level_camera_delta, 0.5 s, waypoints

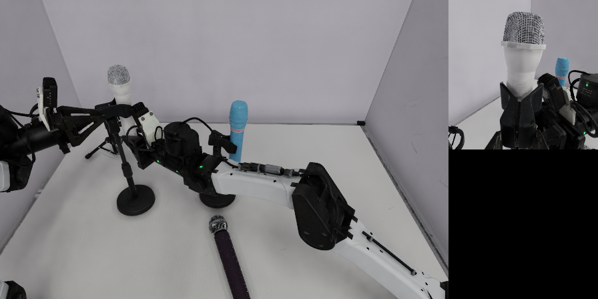R -234 453 581, -82 1 58, -58 -1 -82, 31. L -287 369 544, 85 -8 51, 51 -3 -86, 29. Camera 680, 0 65 76, 100 -1 0

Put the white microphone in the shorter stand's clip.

R500500500500499500469 L501511499492502497541
